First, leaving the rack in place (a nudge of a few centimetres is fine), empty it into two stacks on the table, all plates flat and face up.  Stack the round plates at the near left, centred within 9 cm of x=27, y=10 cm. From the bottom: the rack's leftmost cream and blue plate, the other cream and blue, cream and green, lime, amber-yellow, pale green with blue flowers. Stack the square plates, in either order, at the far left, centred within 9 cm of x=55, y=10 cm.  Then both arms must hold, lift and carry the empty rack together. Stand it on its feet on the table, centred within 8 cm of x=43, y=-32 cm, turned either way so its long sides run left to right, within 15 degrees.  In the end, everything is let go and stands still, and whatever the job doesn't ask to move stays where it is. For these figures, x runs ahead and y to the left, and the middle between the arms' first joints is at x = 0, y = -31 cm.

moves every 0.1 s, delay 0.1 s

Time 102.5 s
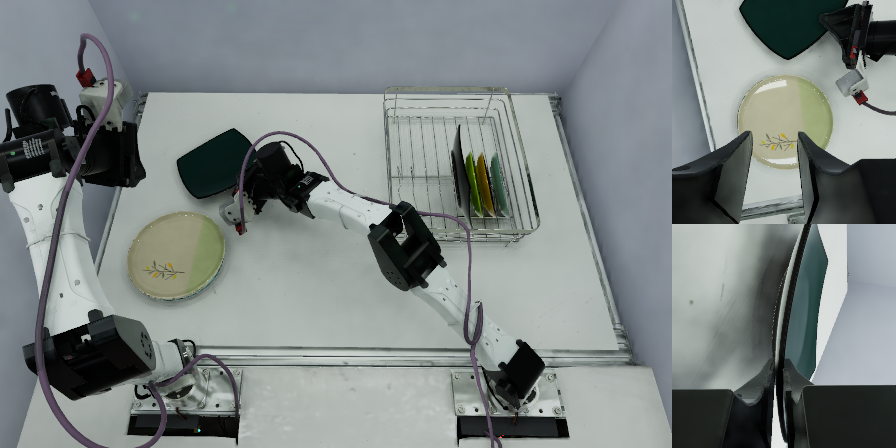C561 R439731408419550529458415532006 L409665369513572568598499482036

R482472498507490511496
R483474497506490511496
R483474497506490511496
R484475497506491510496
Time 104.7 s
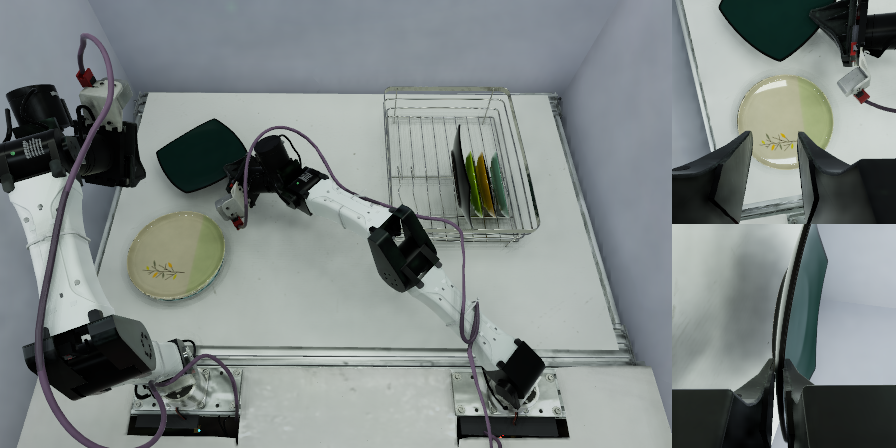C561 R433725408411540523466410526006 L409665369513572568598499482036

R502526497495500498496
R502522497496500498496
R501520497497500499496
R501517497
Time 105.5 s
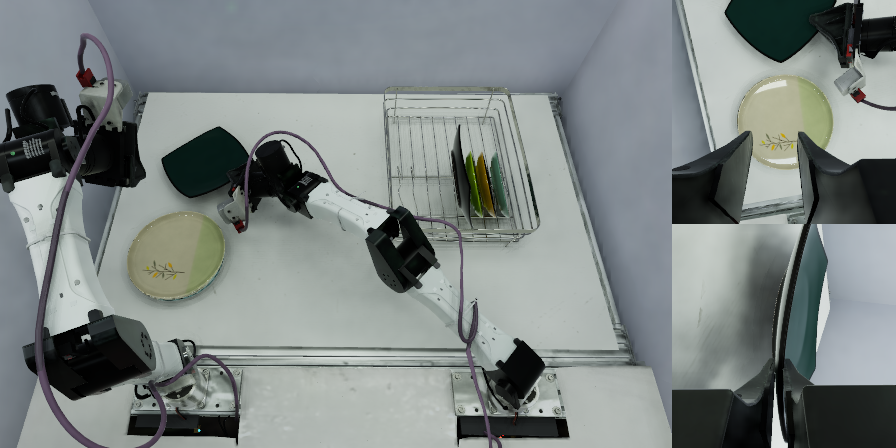C561 R434730408412542522465411528006 L409665369513572568598499482036

R502523496
R502521496498499498496
R502517497
R501515497
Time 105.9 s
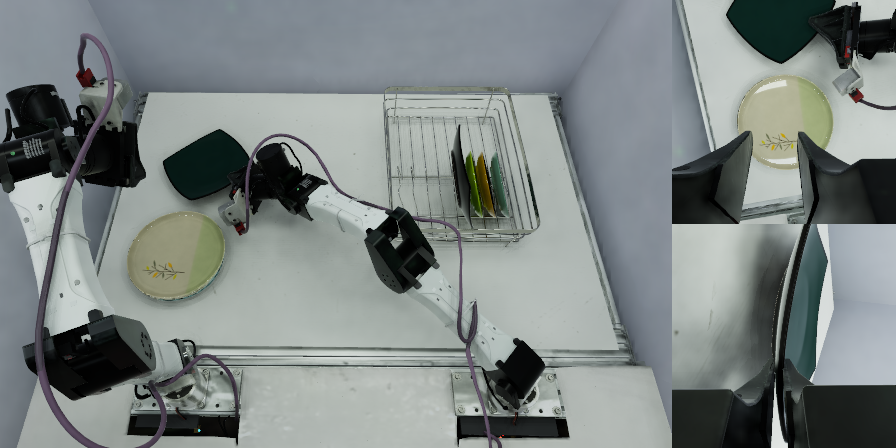C561 R434733408412542522465411529006 L409665369513572568598499482036

R501514497
R501513497
R501510497
R501509497
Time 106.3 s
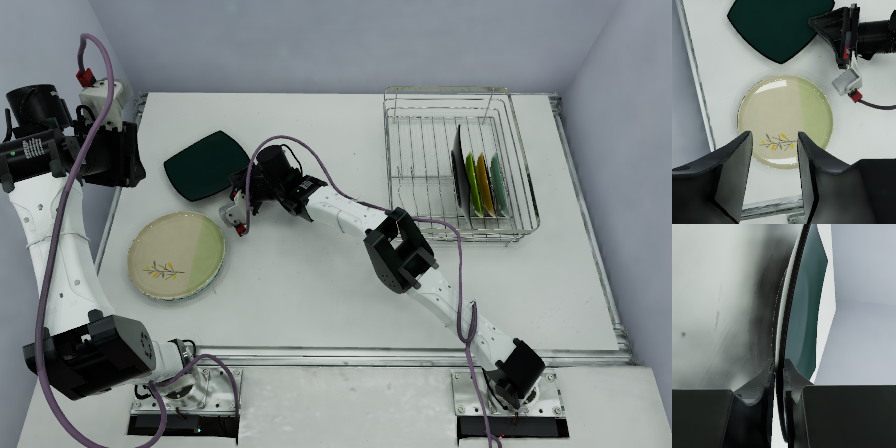C561 R434734408412542522465411529006 L409665369513572568598499482036

R501508497
R501508497498500498496
R501507497
R501507497
R501507497
R502507497
R501507497
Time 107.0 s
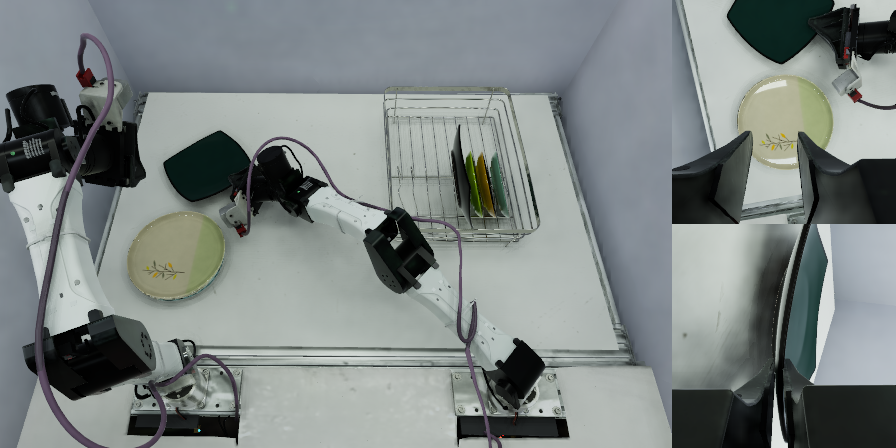C561 R434734408412541522465411528006 L409665369513572568598499482036

R502507497498500498496
R502506497497500498496
R502506497497500498496
R502505497497500498496
R502505498497500498496
R502505498497500498496
R502505497497500498496
R502505498497500498496
R501505498497500498496
R501505498497500498496
R501504498
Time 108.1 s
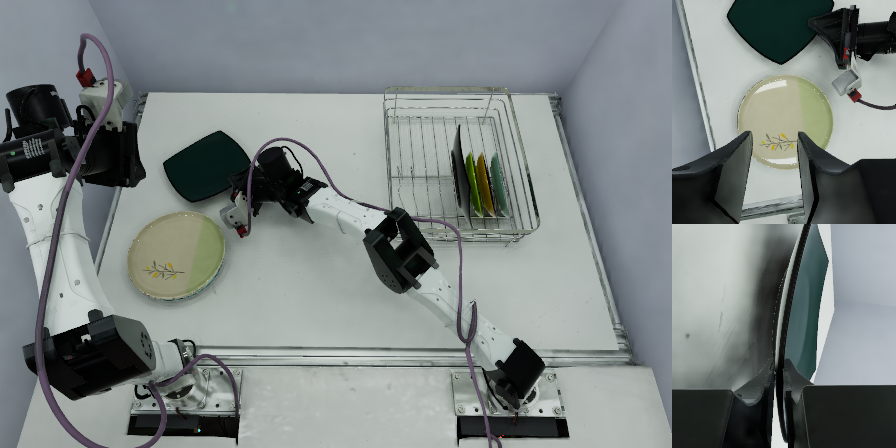C561 R434735408412541522465410528006 L409665369513572568598499482036

R501504498
R501503499
R500502500
hold
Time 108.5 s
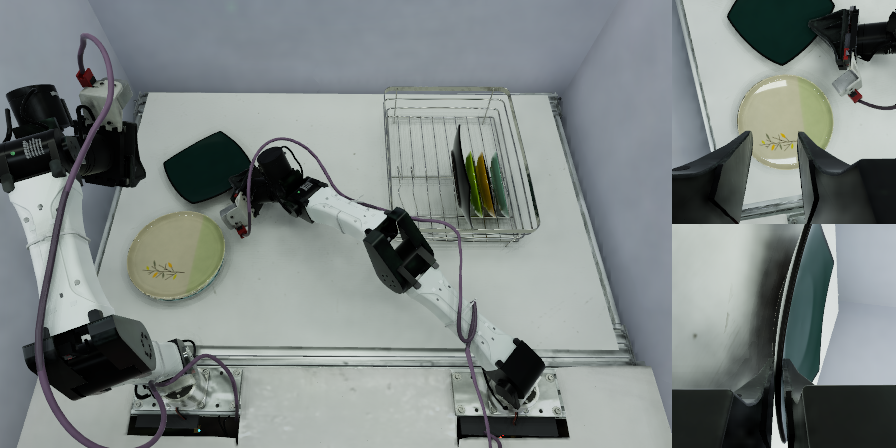C561 R434735407412543521464411529006 L409665369513572568598499482036

hold
R500502501
R500503501
R500503501
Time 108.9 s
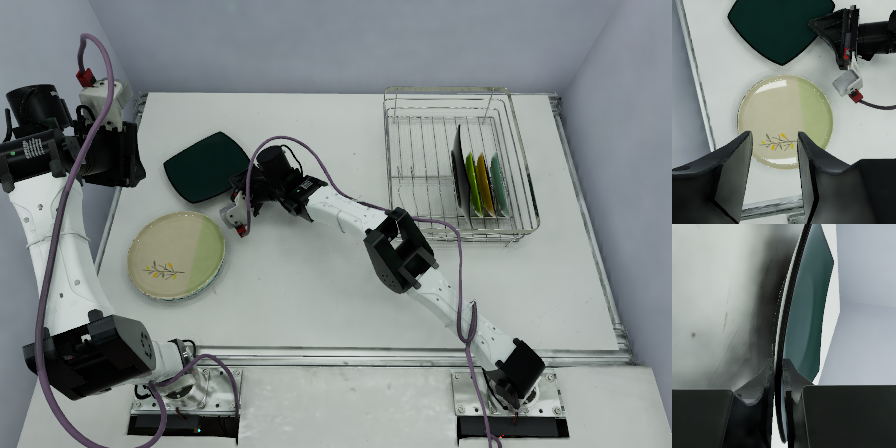C561 R434735407412543521463412530006 L409665369513572568598499482036

R499500501501500501514
R499499502501500501507
R500497501501500501512
R501493502
R505488500503500502506
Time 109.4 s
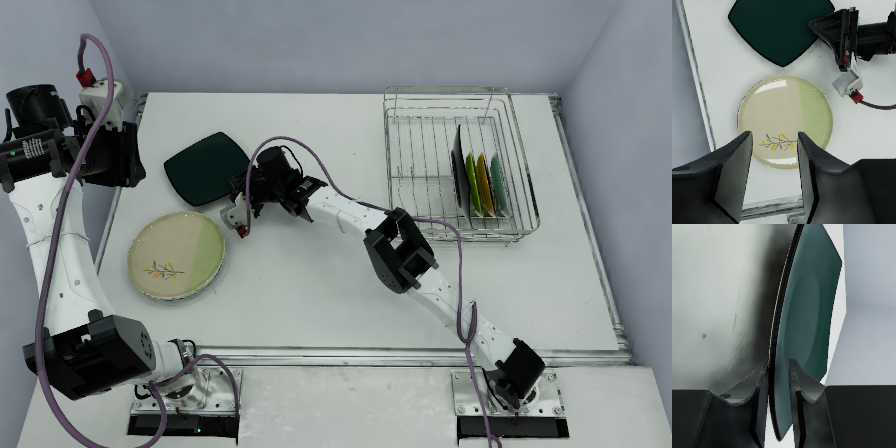C561 R434736407413545520462413532018 L409665369513572568598499482036

R511487498504500502500
R520476495504500503500
R528470492504501502500
R535461494500508504500
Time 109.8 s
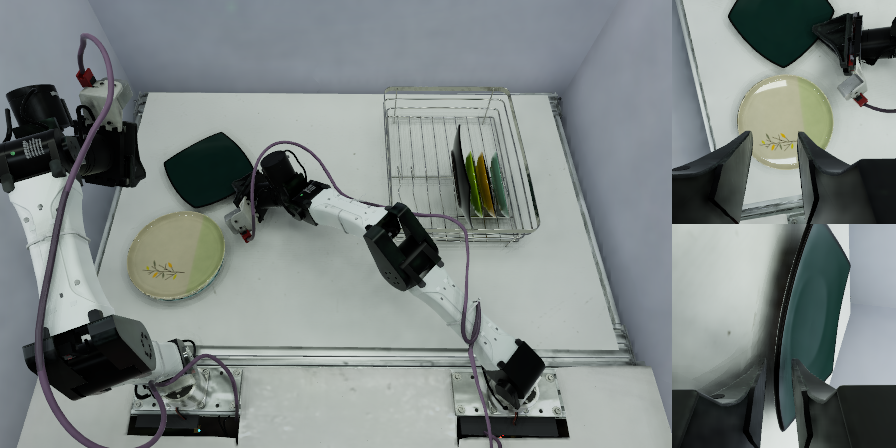C561 R438738403413546518461414533020 L409665369513572568598499482036

R538453496497515507500
R539447499495520510500
R539444502495523511500
R531451507498520510500
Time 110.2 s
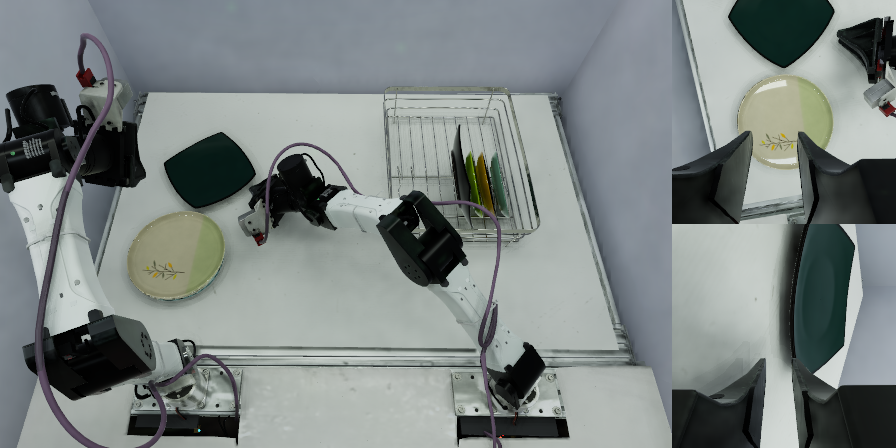C561 R450731397415547523467418546020 L409665369513572568598499482036

R534457508497520509500
R539463508495521508500
R538473506495519506500
R541469506495521507500
